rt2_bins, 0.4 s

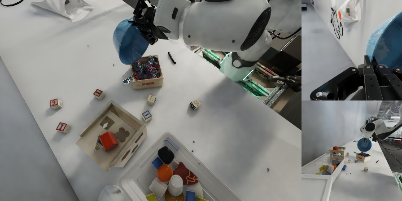R 287 440 254, 92 14 -36, -36 -3 -93, 4. Camera -69 680 542, 33 -30 -89, -66 -75 1

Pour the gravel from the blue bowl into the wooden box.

0 128 128 128 127 129 127 255
